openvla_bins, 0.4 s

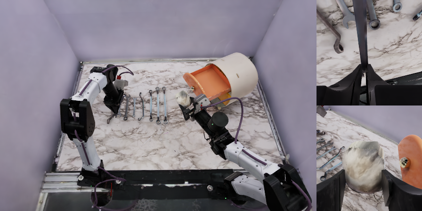R 123 -16 855, -57 -72 39, 81 -58 11, 54. L -218 26 996, 15 53 83, 95 17 -28, 10. Camera 954, -3 -52 -85

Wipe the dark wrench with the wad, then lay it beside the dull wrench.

163 80 78 91 146 134 134 83 125 163 124 94 99 0
